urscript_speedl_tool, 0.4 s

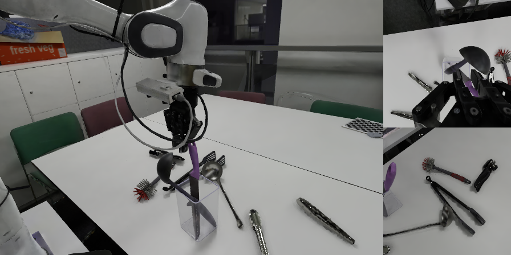R -50 294 546, -15 99 -8, -66 -4 75, 24. Camera 627, -3 41 91, 100 6 0

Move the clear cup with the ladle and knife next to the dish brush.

speedl(in_tool([-0.147, -0.095, 0.143, 0.00, 0.25, -0.01]), a=5)
rq_move(184)
